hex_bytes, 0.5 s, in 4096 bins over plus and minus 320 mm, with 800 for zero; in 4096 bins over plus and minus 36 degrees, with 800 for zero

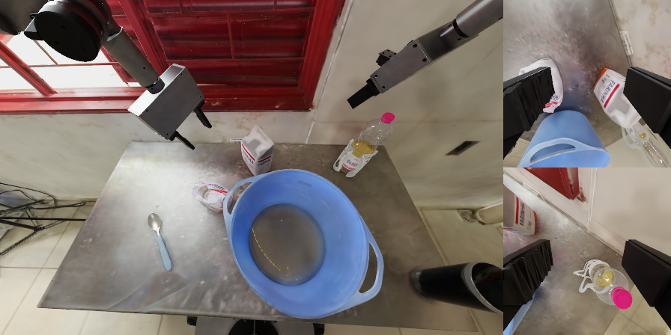R 287 270 391, -20 90 39, 84 -4 53, 72. L -164 358 348, 21 97 13, 55 -23 80, 72. Base. Head 3 57. Camera 579, -2 84 54, 100 2 0

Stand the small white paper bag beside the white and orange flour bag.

55BB486D67988357E8000800800800800800800001800800800800800
